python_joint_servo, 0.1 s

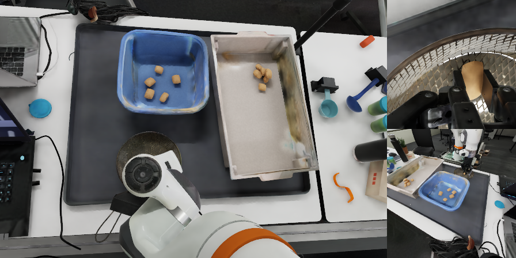R joints 1 5 29 -156 -16 162 63, 338 213 24, 1 -1 -100, 34 94 0, 21. Camera 299 200 855, 23 -16 -96, -3 -99 16
arm.servo_j([0.012, 0.096, 0.503, -2.730, -0.284, 2.834, 1.108])
arm.gripper.move(0.021)

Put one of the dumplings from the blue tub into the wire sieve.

arm.gripper.move(0.022)
